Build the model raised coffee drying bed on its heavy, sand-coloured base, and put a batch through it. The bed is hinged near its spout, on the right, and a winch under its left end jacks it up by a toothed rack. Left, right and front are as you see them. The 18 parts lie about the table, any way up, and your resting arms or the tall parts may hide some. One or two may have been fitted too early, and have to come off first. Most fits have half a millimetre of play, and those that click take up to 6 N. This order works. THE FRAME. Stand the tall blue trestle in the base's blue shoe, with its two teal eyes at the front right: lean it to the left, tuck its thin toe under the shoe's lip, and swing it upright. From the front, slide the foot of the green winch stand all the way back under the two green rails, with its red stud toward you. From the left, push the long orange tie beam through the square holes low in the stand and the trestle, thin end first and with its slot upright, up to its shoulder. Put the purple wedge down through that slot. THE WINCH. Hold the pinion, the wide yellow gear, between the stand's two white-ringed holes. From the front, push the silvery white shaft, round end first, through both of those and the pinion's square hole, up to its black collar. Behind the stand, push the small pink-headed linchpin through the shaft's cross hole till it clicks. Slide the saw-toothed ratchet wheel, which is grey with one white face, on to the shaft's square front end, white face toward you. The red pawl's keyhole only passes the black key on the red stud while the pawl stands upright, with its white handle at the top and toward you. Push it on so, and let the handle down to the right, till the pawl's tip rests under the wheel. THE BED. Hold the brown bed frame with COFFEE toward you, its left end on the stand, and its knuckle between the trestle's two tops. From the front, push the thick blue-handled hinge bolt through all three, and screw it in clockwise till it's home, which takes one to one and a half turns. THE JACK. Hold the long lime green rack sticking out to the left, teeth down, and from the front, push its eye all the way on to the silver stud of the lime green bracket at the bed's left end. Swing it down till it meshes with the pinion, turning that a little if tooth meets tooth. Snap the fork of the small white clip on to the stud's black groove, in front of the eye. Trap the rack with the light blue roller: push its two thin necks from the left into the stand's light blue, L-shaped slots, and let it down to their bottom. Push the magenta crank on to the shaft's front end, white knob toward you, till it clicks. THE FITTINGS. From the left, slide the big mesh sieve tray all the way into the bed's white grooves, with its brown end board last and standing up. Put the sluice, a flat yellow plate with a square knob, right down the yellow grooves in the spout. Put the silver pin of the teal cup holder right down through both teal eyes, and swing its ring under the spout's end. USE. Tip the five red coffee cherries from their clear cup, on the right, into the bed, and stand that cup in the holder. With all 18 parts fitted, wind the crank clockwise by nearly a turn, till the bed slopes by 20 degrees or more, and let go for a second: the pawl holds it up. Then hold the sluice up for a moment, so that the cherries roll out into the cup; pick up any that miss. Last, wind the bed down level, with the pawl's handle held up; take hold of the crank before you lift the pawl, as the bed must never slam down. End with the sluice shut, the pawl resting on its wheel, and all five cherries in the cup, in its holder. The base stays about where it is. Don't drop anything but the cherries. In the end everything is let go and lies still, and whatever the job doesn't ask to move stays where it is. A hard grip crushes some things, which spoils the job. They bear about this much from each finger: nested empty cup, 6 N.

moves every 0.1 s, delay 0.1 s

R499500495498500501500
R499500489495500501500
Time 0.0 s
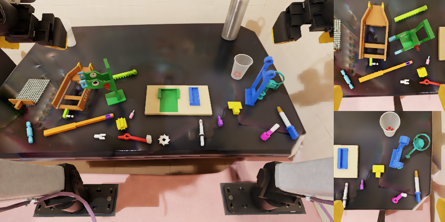C555 R573558344499588548600499503093 L426560340500589545600500500094

R496490487495502504500
R494479486495505508500
R499473503498513515500
R503476517498521523500
R511493534494530531500
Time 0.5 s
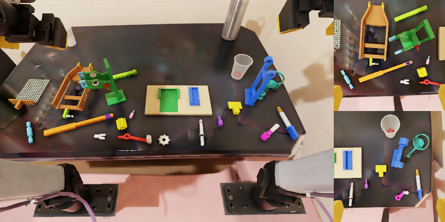C555 R574551346496588548600507494093 L426560340500589545600500500094

R515507544492534537500
R522521549489538541500
R526527551489541543500
R529530546488540541500
R531533542488538539500
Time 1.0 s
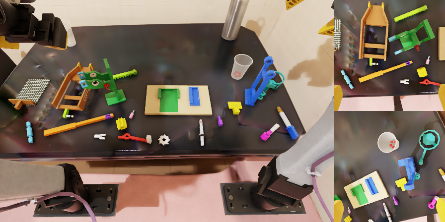C555 R587561368480588542574542447093 L426560340500589545600500500094

R528532532489534535500
R524532524489531533500
R518529516489527530500
R516525514490525527500
R512524509490521525500
